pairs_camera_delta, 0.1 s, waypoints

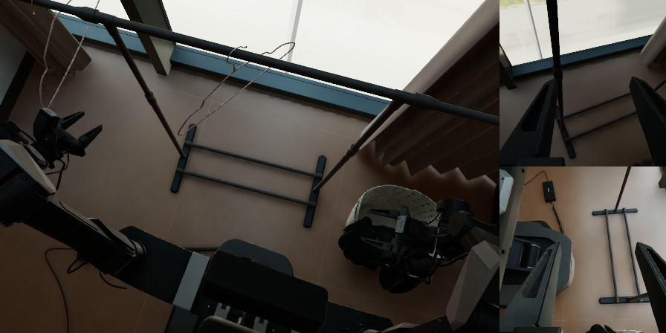R 279 138 845, -84 -14 53, 30 -93 22, 62. L -400 -111 900, 56 -61 55, 81 54 -22, 61. Camera 1821, 0 -24 -97

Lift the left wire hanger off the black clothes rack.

R: position x=+0 y=+0 z=+0 rotation rx=+0.1 ry=+0.0 rz=-0.1 grip=-1 | L: position x=+52 y=+7 z=+9 rotation rx=-2.4 ry=-1.0 rz=+4.9 grip=+1
